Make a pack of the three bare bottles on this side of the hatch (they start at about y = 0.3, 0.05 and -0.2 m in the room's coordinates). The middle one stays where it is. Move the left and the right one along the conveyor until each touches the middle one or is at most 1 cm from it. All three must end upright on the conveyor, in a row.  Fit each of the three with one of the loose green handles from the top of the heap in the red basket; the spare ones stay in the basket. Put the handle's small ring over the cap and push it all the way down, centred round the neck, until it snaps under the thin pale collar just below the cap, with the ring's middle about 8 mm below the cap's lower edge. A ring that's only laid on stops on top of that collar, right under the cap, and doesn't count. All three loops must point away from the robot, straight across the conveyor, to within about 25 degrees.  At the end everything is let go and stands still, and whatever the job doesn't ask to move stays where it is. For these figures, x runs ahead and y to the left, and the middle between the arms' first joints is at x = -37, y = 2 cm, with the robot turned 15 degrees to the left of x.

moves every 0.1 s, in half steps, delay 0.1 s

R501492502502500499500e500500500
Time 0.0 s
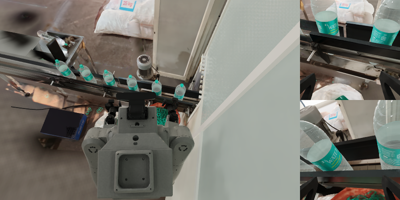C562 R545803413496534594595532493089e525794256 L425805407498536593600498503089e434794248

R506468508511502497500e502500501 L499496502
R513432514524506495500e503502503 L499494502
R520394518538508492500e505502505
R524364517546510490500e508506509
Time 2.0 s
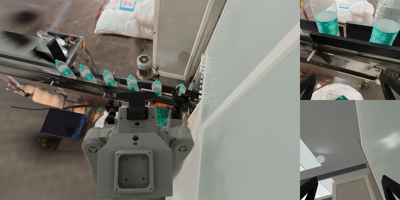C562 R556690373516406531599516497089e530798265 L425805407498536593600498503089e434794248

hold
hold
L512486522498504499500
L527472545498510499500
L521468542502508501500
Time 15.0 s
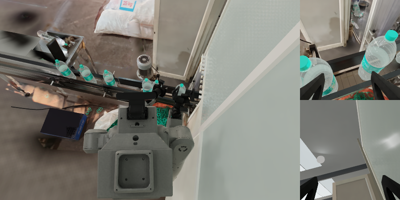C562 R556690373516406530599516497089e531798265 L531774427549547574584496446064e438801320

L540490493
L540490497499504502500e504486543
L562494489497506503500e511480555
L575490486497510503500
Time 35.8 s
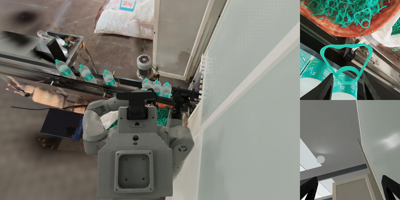C562 R556690373516406530599516497089e531798265 L508805410507597524409516461040e402770366

L452392553516464488490
L453392561515464485490
L458400561513464485490e463440527
L462410566513464485490e466434532
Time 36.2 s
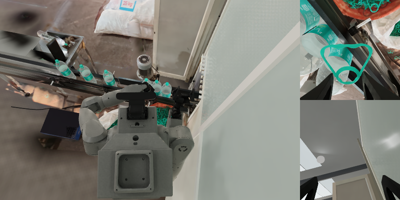C562 R556690373516406530599516497089e531798265 L499785419509594533426529439040e394761371

L462404581515464485490
L473420588515468485490
L485448581510474488490e498464522
L489468574507478490490e500466521
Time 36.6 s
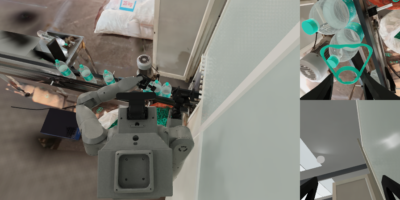C562 R556690373516406530599516497089e531798265 L494771431511590541443540428040e390752375

L491476545504486495490
L493476546505492495490
L496484549505494497490
L496490551505494497490
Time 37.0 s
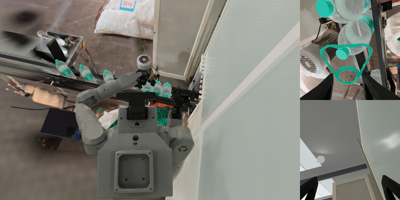C562 R556690373516406530599516497089e531798265 L492769442510589545454544423040e390749377

L499490539e504482514
L501488525e501478513
L496490520
L497494518
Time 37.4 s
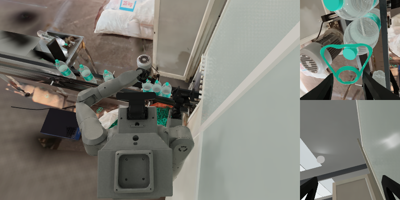C562 R556690373516406530599516497089e531798265 L492771447511589544455544423040e391748378

L498500514
L499500512
L499502510
L500506508
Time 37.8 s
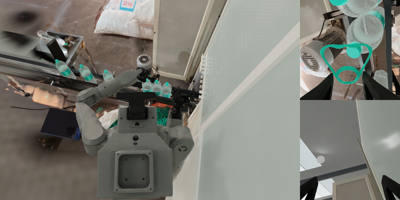C562 R556690373516406530599516497089e531798265 L492771449511588546456546423040e391748378

L500502508
L500494508
L500488506
L500488506
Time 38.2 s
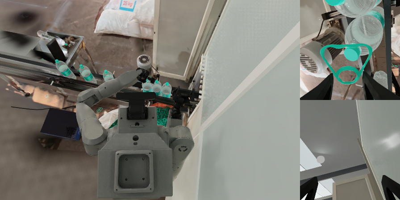C562 R556690373516406530599516497089e531798265 L492773449511588546456545423040e391749378

L502488507
L501490504
L501494504
L499498502
hold
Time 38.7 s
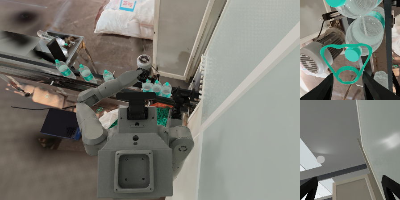C562 R556690373516406530599516497089e531798265 L492773450511588546456546423040e391749378

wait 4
L502504501
L506510502
L506514502
L504510501
L502512499
L502518499
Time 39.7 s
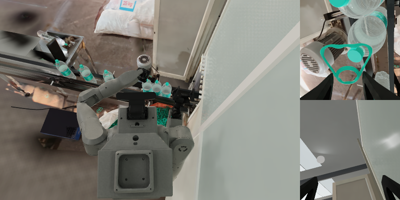C562 R556690373516406530599516497089e531798265 L493773451511588547456546423040e392749378

L501520498
L501520498
L500520500
L500518500
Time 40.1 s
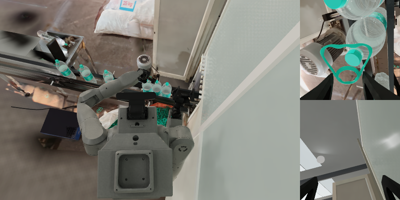C562 R556690373516406530599516497089e531798265 L493776451511588547456546423040e392751377

L501520498
L502520499
L502520499
L501518498
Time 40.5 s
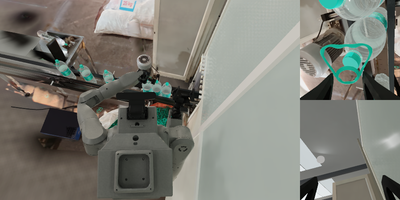C562 R556690373516406530599516497089e531798265 L493779451511588547456546423040e393752377

L501518498
L501518498
L500520500
L502518501
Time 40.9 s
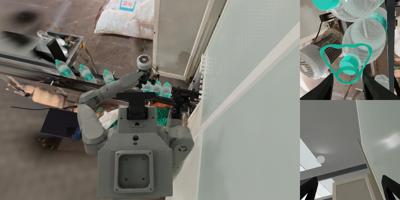C562 R556690373516406530599516497089e531798265 L493781451511588547456546423040e393753376

L503516503
L503512505e512516495
L504510507489498503490e521506506
L505514505478498504490
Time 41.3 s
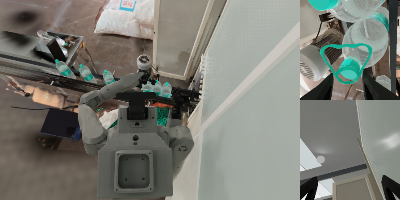C562 R556690373516406530599516497089e531798265 L493783452510588546456546423040e395754376

L505510505471500506490
L502504507466500509490
L503504505462500508490
L503506503462500508490e534452541
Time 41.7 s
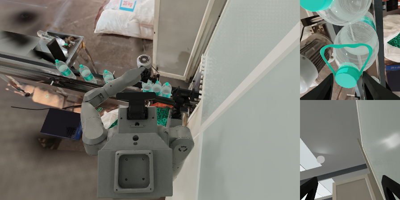C562 R556690373516406530599516497089e531798265 L494787453505597526454525415040e401752380

L501510502471500506490e521450535
L501506504479500507490
L500500506491500504490
L501508502e495474511
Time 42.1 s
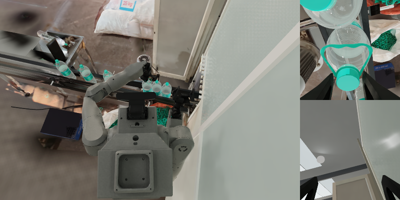C562 R556690373516406530599516497089e531798265 L494787453501600506454506411040e406744386

L500514500e487470511
L498506501
L497504503
L496510499
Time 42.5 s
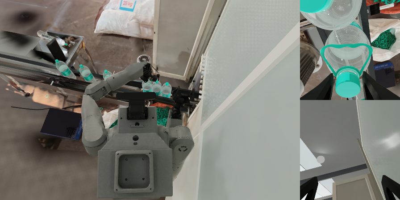C562 R556690373516406530599516497089e531798265 L494790453501600506453506412040e405741388

L496508499e490482505
L498506499e492482506
L500506500
L496506499
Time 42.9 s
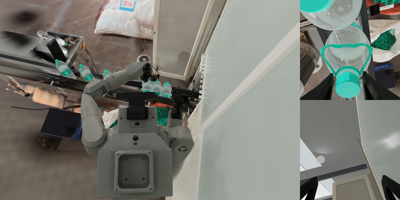C562 R556690373516406530599516497089e531798265 L494790453501600506453506412040e404738389

L498506499
L498506499
L499504498
L501504498
L500504500
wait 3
L504502501500500500515
L505500504500500500515
L508506502500500500527
L507508498498500501517e504480509
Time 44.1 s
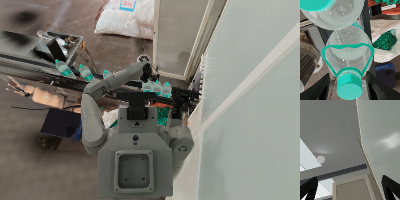C562 R556690373516406530599516497089e531798265 L494791453502600507454506412054e404739389

L521506492500500500514e509476513
L531498488499500502508
L540488491
L544486492
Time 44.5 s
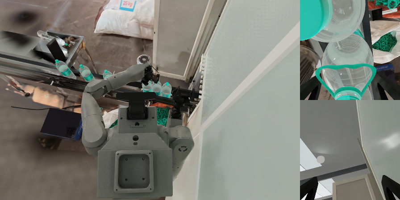C562 R556690373516406530599516497089e531798265 L497795452501600507454506411072e405737389

L542486506
L543484518e542472520
L536482527e540466522
L529476531
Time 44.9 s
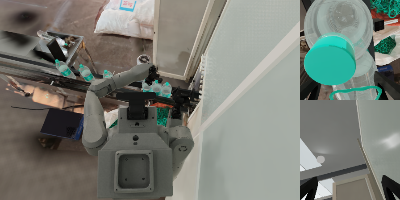C562 R556690373516406530599516497089e531798265 L506795452500600505454505411072e413736392

L519478535
L513486533
L510488532
L508486531
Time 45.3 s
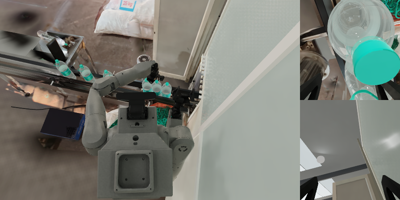C562 R556690373516406530599516497089e531798265 L509794458500600506454505411072e419733394

L504484528e514474510
L500484523e507474510
L497480518
L498484514
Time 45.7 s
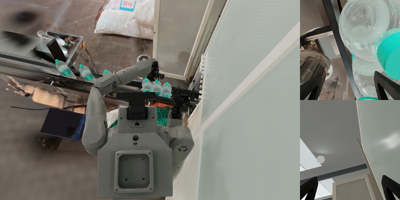C562 R556690373516406530599516497089e531798265 L509794462500600505454505411072e422731395

L505470505
L509456498
L507428496
L504408495
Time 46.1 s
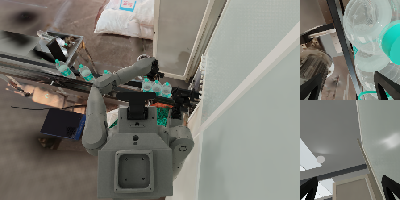C562 R556690373516406530599516497089e531798265 L509790463500600506454505411072e422729396

L500432500e488452511
L494466507e491468508
L492488506
L494496500
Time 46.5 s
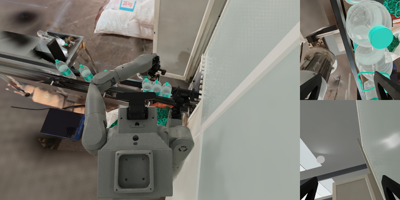C562 R556690373516406530599516497089e531798265 L512779462502600506453506412072e421722398

L496496499
L498496501
L498496501
L500494500
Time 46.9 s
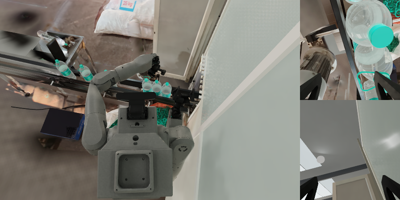C562 R556690373516406530599516497089e531798265 L511779462501600506453506412072e420722398

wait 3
L502480478500502500500
L506458458500506500500
L509466440500516500496
L512480435502524501500
L509496432500524500500e473478499
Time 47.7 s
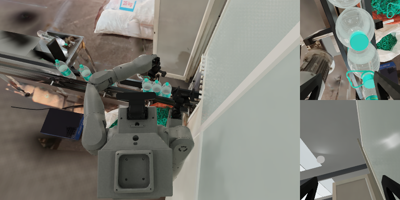C562 R556690373516406530599516497089e531798265 L512775455501600506449506414072e417720398

L508500429499528502500e475476499
L507498431501532502500
L510490451502526501500
L511496447502528501500
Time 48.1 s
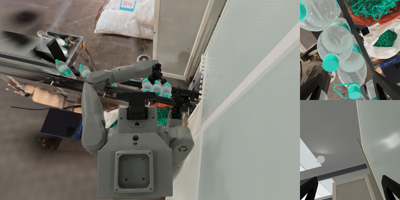C562 R556690373516406530599516497089e531798265 L514775439501600504432504427069e412717397

L512504437502532501500
L508506444500526500500
L512514445500526500500
L515522442500530500500
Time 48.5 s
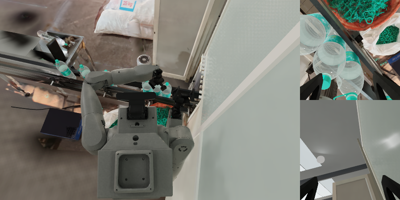C562 R556690373516406530599516497089e531798265 L516775427501600504419504441069e411717397

L512520449499526502500
L517528449499528502500
L522536446502532501500
L520534452500526500500
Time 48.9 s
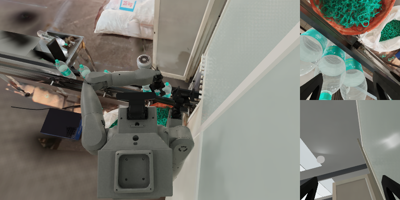C562 R556690373516406530599516497089e531798265 L517780419501600505410503457069e411718397

L523540448498528499495
L528548454500532500495e519548493
L524542461500528500500e517550490
L524556453496528501500
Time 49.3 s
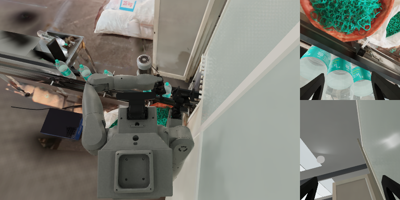C562 R556690373516406530599516497089e531798265 L521788412502600506403503475065e413723396

L525560457498532501500
L523546469500526500500e518548488
L525544472500526500500e520558483
L524562465498530499500
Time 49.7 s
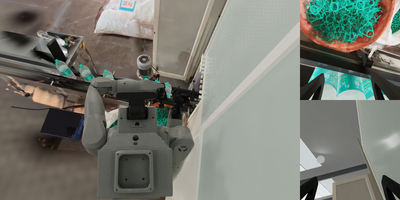C562 R556690373516406530599516497089e531798265 L525797405502600505400502495065e416731394

L518560466498526501500
L523554469498526499500e521556479
L528554475498532499500e522568473
L524554474498526499500
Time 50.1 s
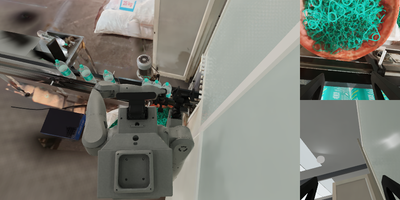C562 R556690373516406530599516497089e531798265 L528808400502600505401501515065e419740391

L519566462496526501500
L524562467498532499500e523560469
L525546478500526500500e523566465
L525554470498526501495e524568461
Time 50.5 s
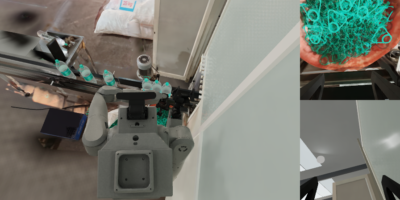C562 R556690373516406530599516497089e531798265 L532819396503600505406501534065e423750387

L523572457497532503495
L523558465498526499500
L523552469498524499500e519552464
L523554477500526500500e523560457
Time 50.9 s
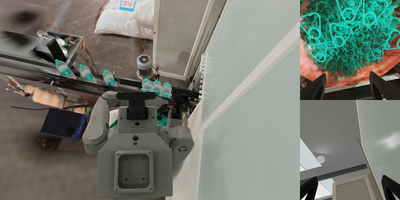C562 R556690373516406530599516497089e531798265 L535831389502600503414500551060e427760381

L522562473498526499500e524552461
L515570461494518500500
L513554477496510501500
L509540492500506500500
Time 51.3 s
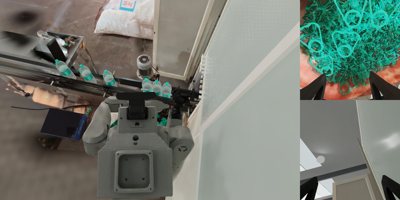C562 R556690373516406530599516497089e531798265 L538841386502600502422501562060e430768375

L509528498501506498500e510524478
L508522494e507524477
L504524487
L502522486
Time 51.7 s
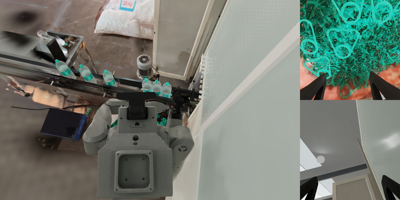C562 R556690373516406530599516497089e531798265 L539847388503600505423499564060e431771372

L504516493
L505516497
L505516495
L506516493
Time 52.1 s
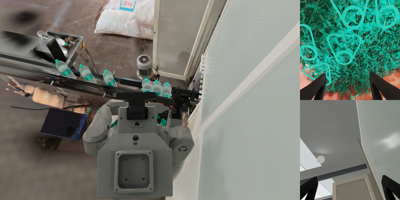C562 R556690373516406530599516497089e531798265 L538851387503600503423500564060e432772371

L507512491e508514486
L506506493e506512487
L505504491
L504500495
